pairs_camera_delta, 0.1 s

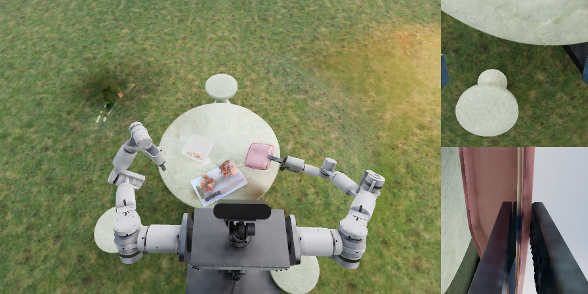R 289 61 1357, -94 -30 19, -9 -30 -95, 7. L -341 89 1252, 6 54 84, 75 54 -40, 94. Camera 1355, -2 -50 -87

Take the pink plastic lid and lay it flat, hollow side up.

R: position x=-29 y=-7 z=-20 rotation rx=+4.1 ry=+0.1 rz=-4.4 grip=-7
